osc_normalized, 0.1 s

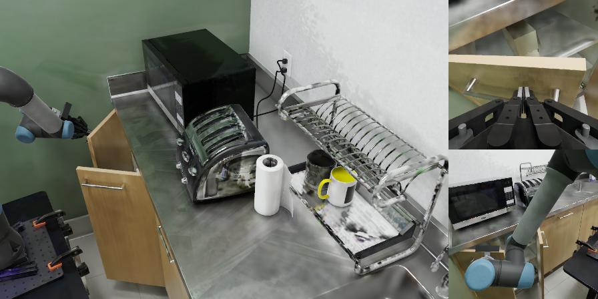R 472 519 -66, 73 -31 -60, -53 -81 -23, 1. Camera 122 -1112 1009, 44 67 -60, 83 -55 0

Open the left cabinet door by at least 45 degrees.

[-0.013, 0.018, 0.001, 0.008, -0.008, -0.015, 1.00]
